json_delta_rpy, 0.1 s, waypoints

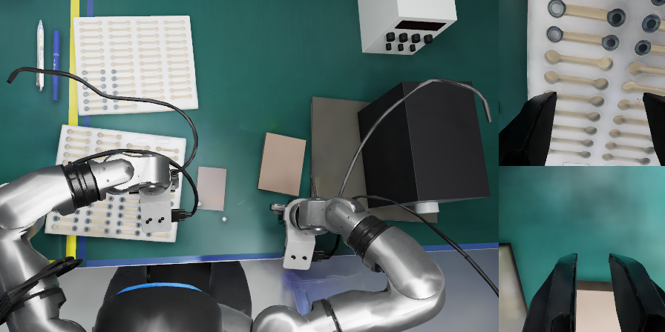R 171 -223 57, -1 0 -100, 12 99 0, 18. L 240 34 54, -1 2 -100, -4 100 2, 51. Camera 143 -6 846, 17 -18 -97, -4 -98 17

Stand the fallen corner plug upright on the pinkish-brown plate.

{"right": {"position": {"x": -0.4, "y": -0.1, "z": -0.1}, "rotation": {"roll": 0.3, "pitch": -0.3, "yaw": -0.5}, "grip": 0.24}, "left": {"position": {"x": -3.7, "y": 48.1, "z": 3.3}, "rotation": {"roll": -1.0, "pitch": -0.4, "yaw": 1.0}, "grip": 0.51}}
